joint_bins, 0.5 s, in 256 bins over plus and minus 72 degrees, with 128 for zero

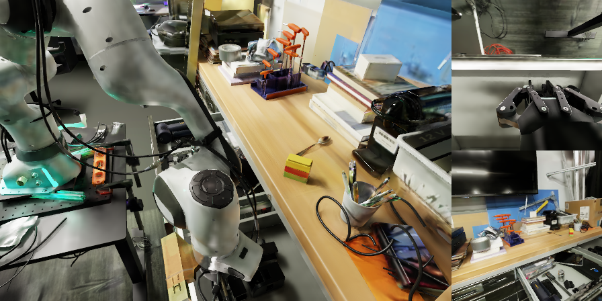R joints -31 41 -17 -107 22 147 -66, 419 -467 223, 0 0 -100, -5 100 0, 40. Camera 363 -742 859, 20 75 -63, 97 -25 0

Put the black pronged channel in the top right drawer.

128 129 129 128 129 128 128 1
